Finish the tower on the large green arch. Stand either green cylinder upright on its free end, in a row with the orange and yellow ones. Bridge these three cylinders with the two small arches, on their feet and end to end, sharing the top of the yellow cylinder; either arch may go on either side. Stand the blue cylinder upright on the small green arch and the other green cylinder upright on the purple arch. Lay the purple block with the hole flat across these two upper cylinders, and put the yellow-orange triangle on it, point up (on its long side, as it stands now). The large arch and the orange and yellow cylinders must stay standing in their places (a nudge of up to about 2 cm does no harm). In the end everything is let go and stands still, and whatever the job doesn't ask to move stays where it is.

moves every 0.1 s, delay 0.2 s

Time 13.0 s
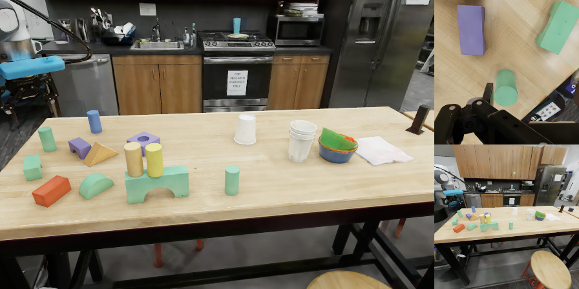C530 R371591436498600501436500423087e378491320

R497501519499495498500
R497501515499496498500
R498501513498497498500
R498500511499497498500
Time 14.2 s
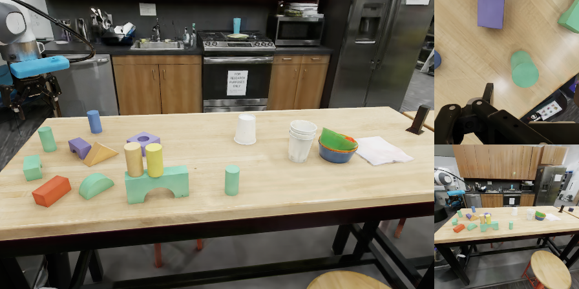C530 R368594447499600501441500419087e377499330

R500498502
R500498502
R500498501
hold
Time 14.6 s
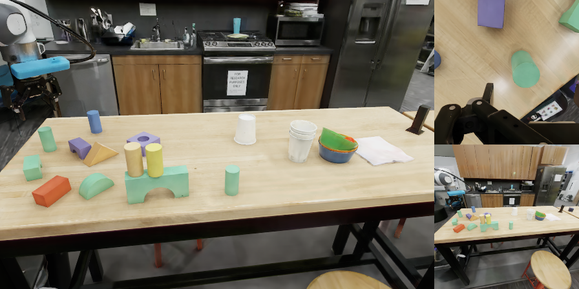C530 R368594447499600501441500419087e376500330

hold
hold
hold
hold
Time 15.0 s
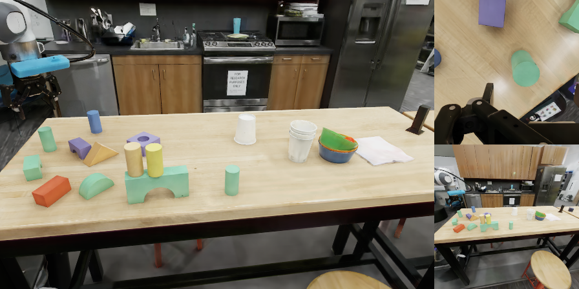C530 R368594448499600500442500419087e376500331

hold
hold
R501503500500501500484
R501507500500501500484
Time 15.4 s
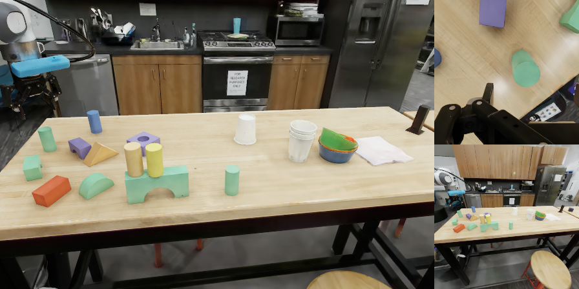C530 R368594448500600500442500419087e376500331

R501513500500501499487
R501518501
R501522501
R500524502
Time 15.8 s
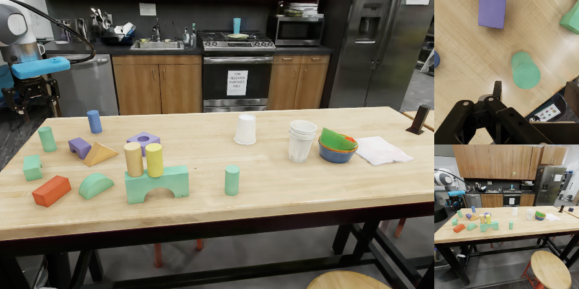C530 R368596447500600499442499418071e376501332

R500525503
R500523503
R500517502
R500514502
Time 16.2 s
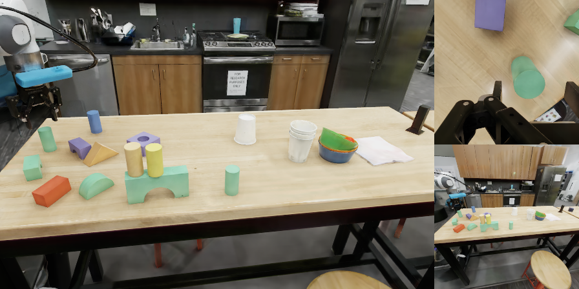C530 R368602447501600497442498418071e376503334

R500512501
R500511501
R500511500
R500511500
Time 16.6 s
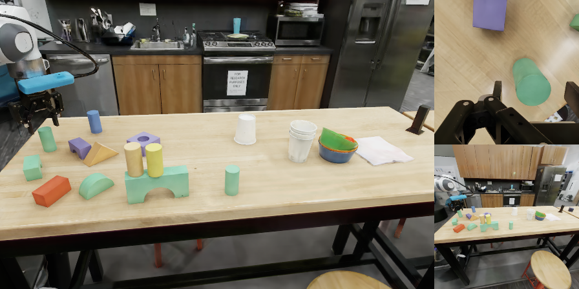C530 R368606448501600497442498418071e376504335

R500510500
R500510501
R500510501
R500508501
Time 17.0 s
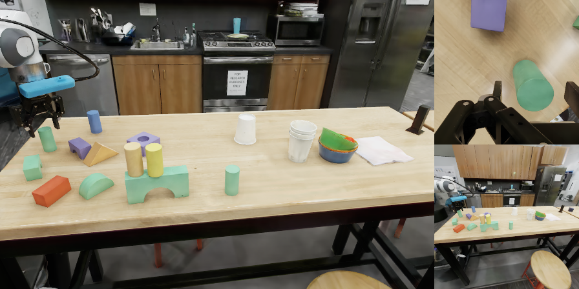C530 R368609448501600497442498418071e376505336

R500506500
R500503500
R500502500
hold
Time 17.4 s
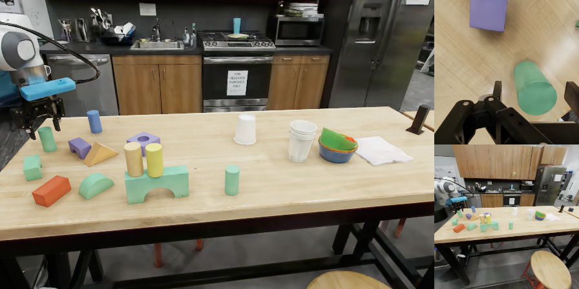C530 R368610448501600497442498418071e376506336

hold
hold
R500500498
R500498497
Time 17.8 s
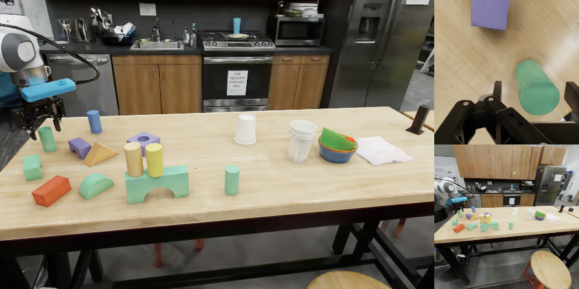C530 R368611448501600499442499418071e376506336

R500496497
R500496497
R500497498
hold
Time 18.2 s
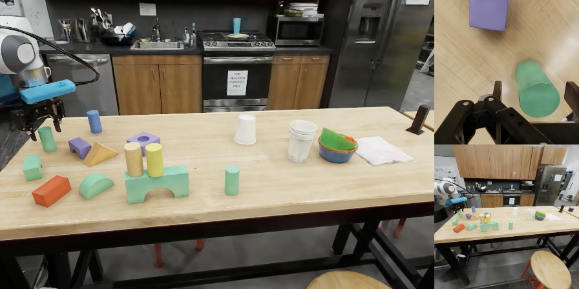C530 R368611448500600500441500419071e376505336

hold
hold
hold
hold
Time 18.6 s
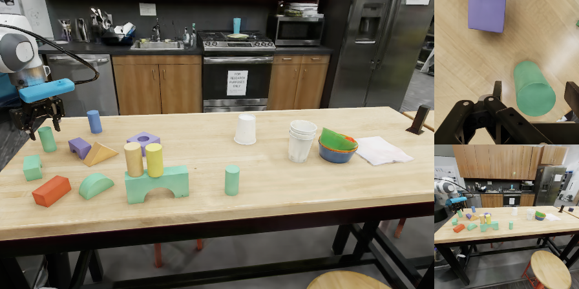C530 R368611447501600500441500419071e376504335

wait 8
R500501502500500500460
R500501502500500500460
R500501502500500500460
R500501502500499500460
R500501502500500500460
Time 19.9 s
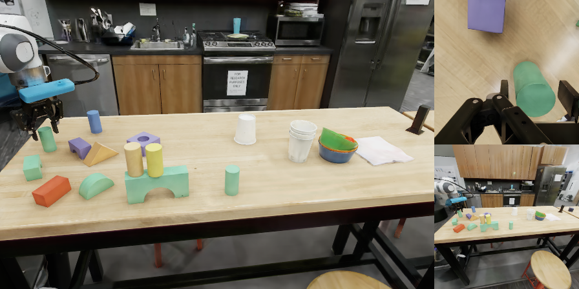C530 R368611447501600500441500419053e376504335

R500501502500500500461
R500501502500500500462
R500501501500500500462
hold
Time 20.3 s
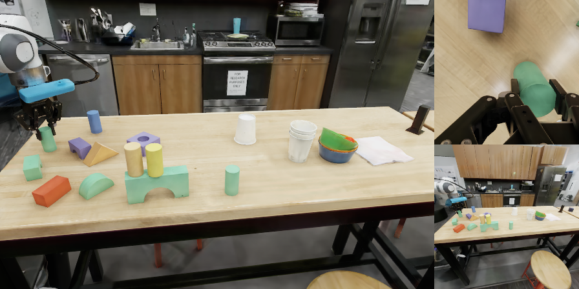C530 R368611447501600500441500419038e376504335

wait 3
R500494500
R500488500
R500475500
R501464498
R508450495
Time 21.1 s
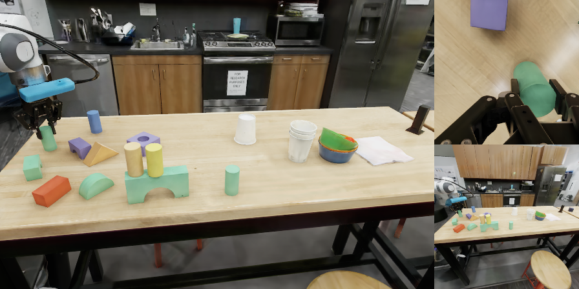C530 R368610449501600501441501419038e376504335

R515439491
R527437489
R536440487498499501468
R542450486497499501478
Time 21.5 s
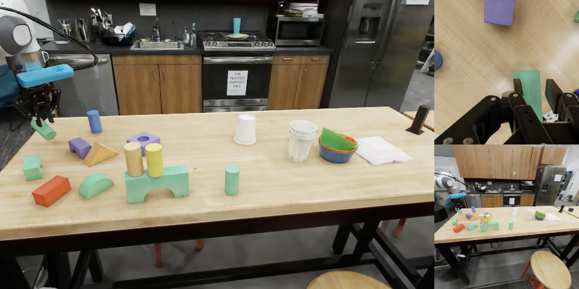C530 R369598450501600502441502419027e377502333

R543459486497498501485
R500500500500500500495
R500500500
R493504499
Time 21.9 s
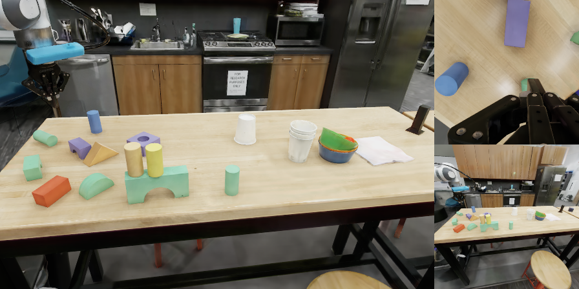C530 R381585450501600502440502420000e380499330

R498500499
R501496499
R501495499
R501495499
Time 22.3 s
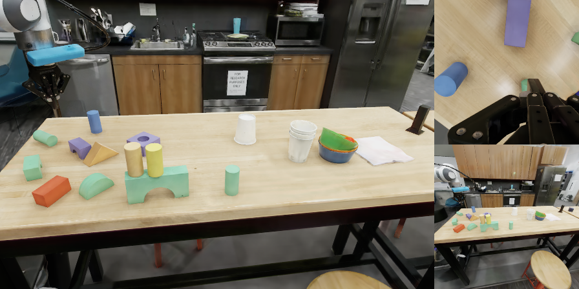C530 R380587450501600501441502420000e380500331

R501491499500501500540
R501487498500501500540
R498491498502500504540
R495497496504499507540
R492507495508497513540
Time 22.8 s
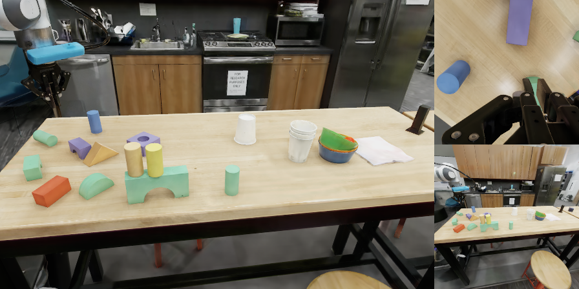C530 R380585451501600502440503420017e380500331

R491515493510495517540
R492519489512494520531
R492520486512494522522
R491518485513494523513
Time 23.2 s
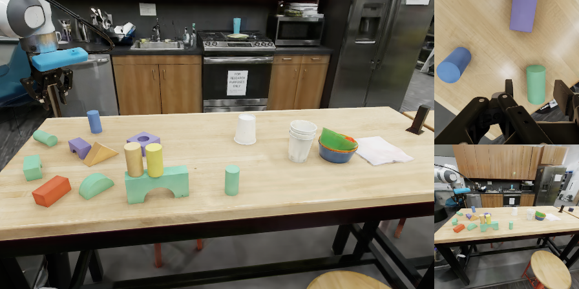C530 R377588454490599510441503419054e381499329

R490517484513494523500
R491515485513494520500
R491514485511494517500
R493507487508495512500
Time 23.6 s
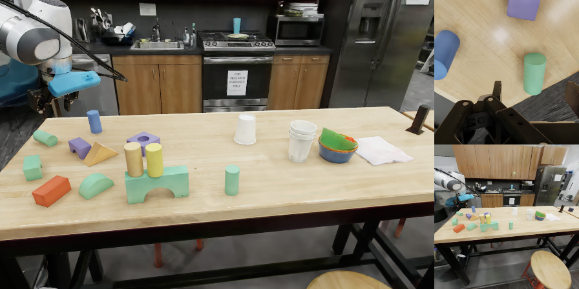C530 R376595454467592522445500416072e386497327

R493505488507496510500
R492503491507497509500
R493503492506497507500
R493504493505497506500
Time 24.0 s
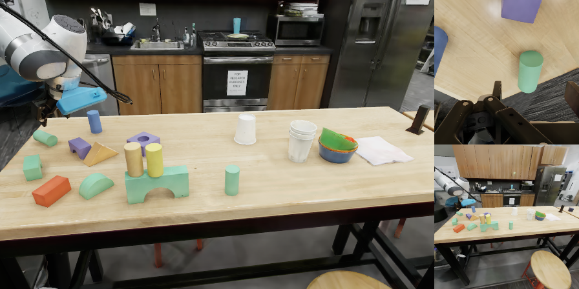C530 R375600452454585527448499415072e390497327

R493505495505498506500
R493504496504498505500
R494505497503499504500
R494505498502499503500
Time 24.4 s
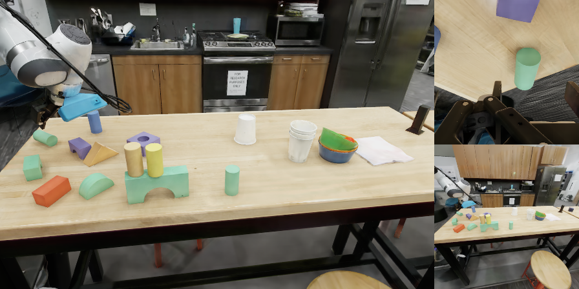C530 R373601451449581529450499414072e391497327

R494503499502499502500
R495501498
R496500499
R497499498
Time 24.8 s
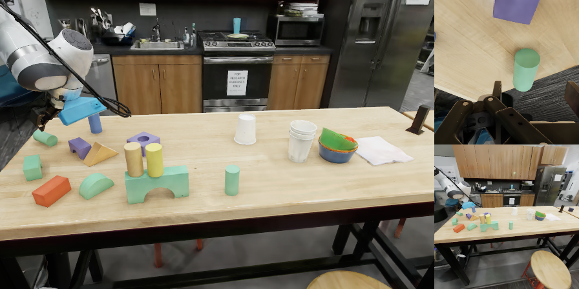C530 R372603451448580529450499414072e391497327

R498499498
R498499498
R498500498
R499500498
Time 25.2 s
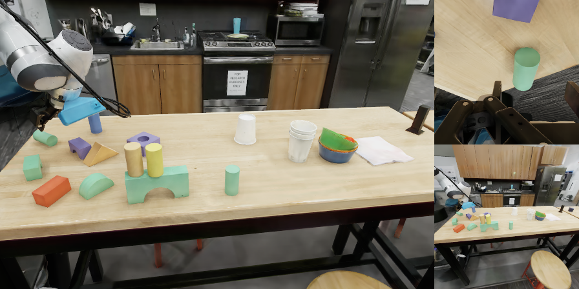C530 R372603451447579530450499413072e392497327

R499500498
R500499498
R500499499
R500498499
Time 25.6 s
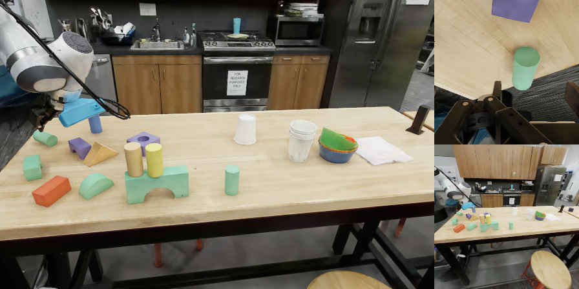C530 R371603451446579530451500413072e392497327

R500498499
R500498499
R500498499
R500498499
R500498499
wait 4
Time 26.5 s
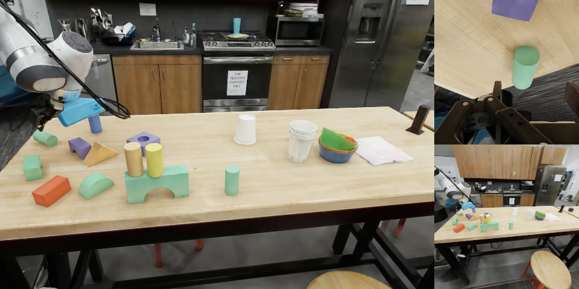C530 R371602451446579531451500413072e392497327

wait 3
R499503501
R498506501
R495511503
R493515505
R490520509
R487524512
R486526514
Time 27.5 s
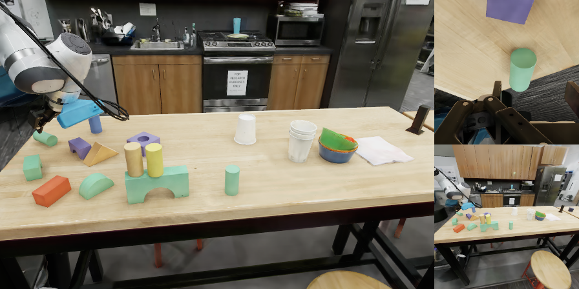C530 R371604450446579530450499413072e392497327

R485526515
R486523517
R487520518
R491514517
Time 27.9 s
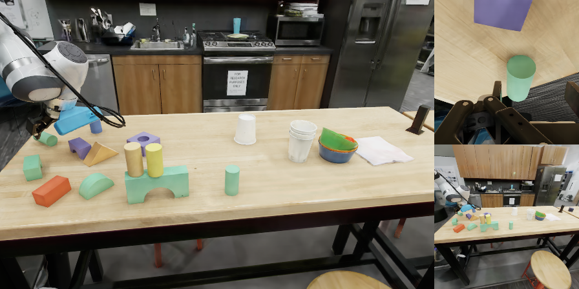C530 R367610450447579530450499413072e392500330

R492513516
R493512516
R493511515
R493512515
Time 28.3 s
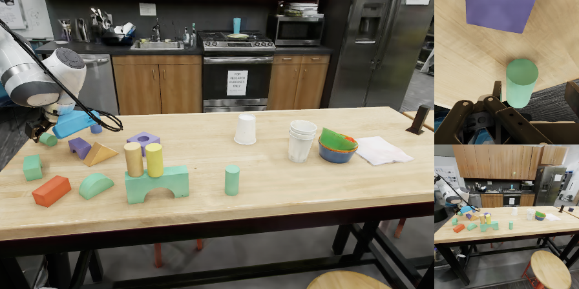C530 R365613452447579529450499413072e391502332

R492513515
R493511515
R493511515
R493511514
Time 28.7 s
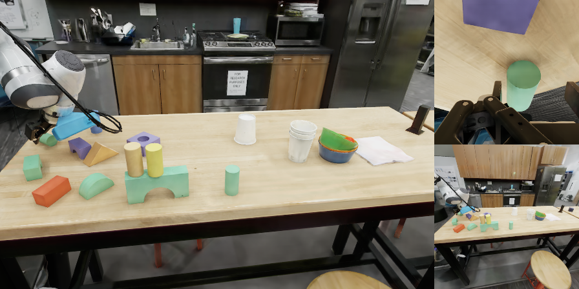C530 R364615453447579530450499413072e391503333

R494510514
R495508513
R496507512
R497506512
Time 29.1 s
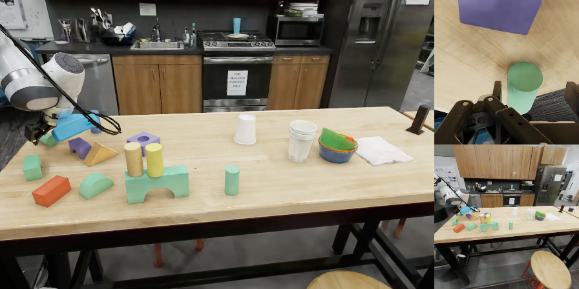C530 R363616453447579530450499413072e391504334

R497506512
R497506512
R497506510
R498505507
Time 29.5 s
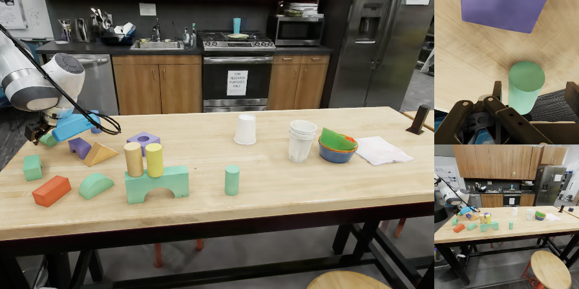C530 R362617454447579530450499413072e391504335

R500503504
R501501502
R502499500
R502498498
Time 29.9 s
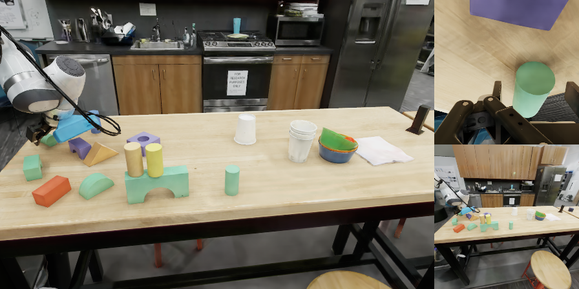C530 R361618456446579530451500413072e391506336

R502499498
R501499497
R500499497
R500498497
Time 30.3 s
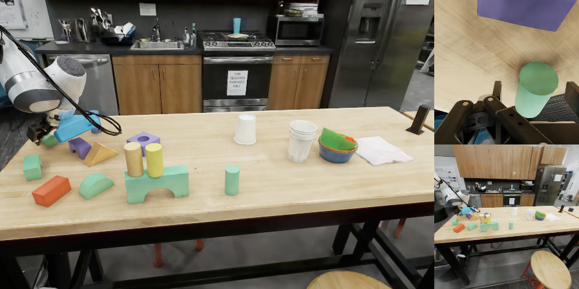C530 R362618457446579531450500413072e391507337

R500498497
R500498497
R500498497
R500498497
R500498497
R500499497
R500500497
R499500497
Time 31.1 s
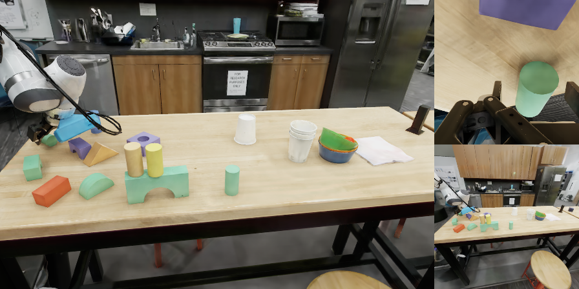C530 R362618457447579531450500413072e391507337

R499500497
R499500498
hold
hold
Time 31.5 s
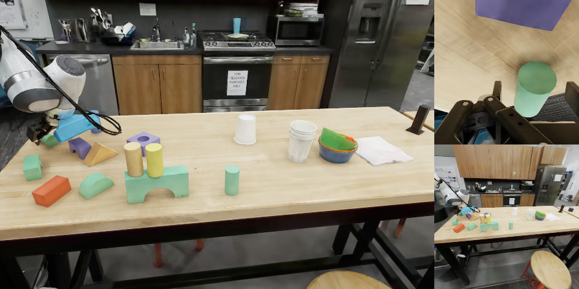C530 R362618456447579531450500413072e391506336

hold
hold
R500500500500500500460
R500500500500500500460
R500500500500500500460
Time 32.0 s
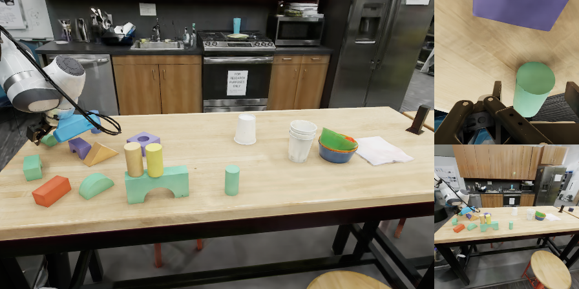C530 R362618456447579530450500413070e391506336

R500500500500500500460
R500500500500500500460
R500500500500500500461
R500500500500500500463
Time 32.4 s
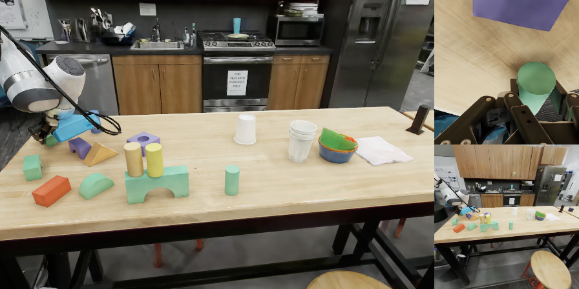C530 R362618456447579530450500413038e391506336

R500500500500500500463
R500500500500500500463
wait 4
R502494499
R504488498
R509477495499505498490
R514469492498510496490
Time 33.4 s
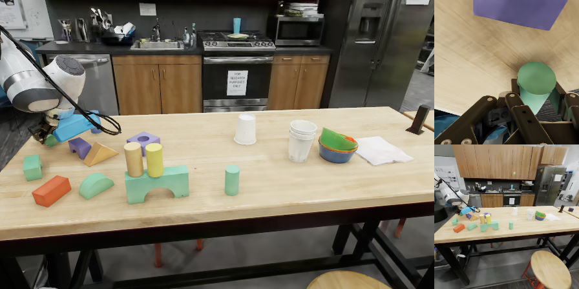C530 R362618456447579531451500413037e390506336

R521461487497516494490
R527457483496520492490
R533458479495524489490
R536461476495526489490
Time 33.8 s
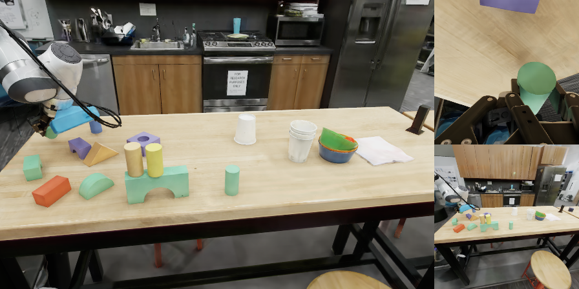C530 R366609455451580534443499418037e389500331

R537466475494526489490
R536470475494526490490
R537473476494526491490
R536475478494526492490
